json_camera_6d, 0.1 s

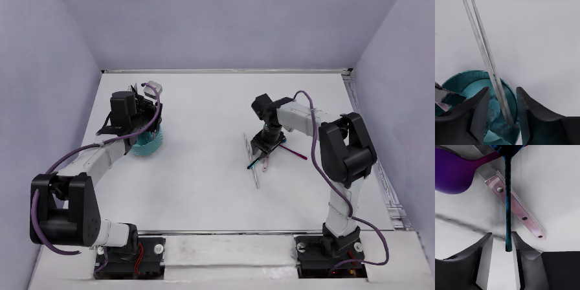R 153 34 939, 1 47 88, 68 65 -35, 23. L -216 -97 875, 26 -43 86, 93 35 -11, 36. Camera 857, 0 -50 -87
{"right": {"position": [0.153, 0.034, 0.939], "rotation": [0.734, -0.604, 0.311, 0.679, 0.646, -0.348], "gripper": 0.023}, "left": {"position": [-0.216, -0.097, 0.875], "rotation": [0.257, -0.828, -0.498, 0.929, 0.353, -0.108], "gripper": 0.036}}

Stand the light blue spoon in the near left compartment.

{"right": {"position": [0.156, 0.042, 0.936], "rotation": [0.728, -0.608, 0.317, 0.686, 0.627, -0.371], "gripper": 0.023}, "left": {"position": [-0.216, -0.100, 0.873], "rotation": [0.257, -0.824, -0.505, 0.929, 0.354, -0.105], "gripper": 0.036}}
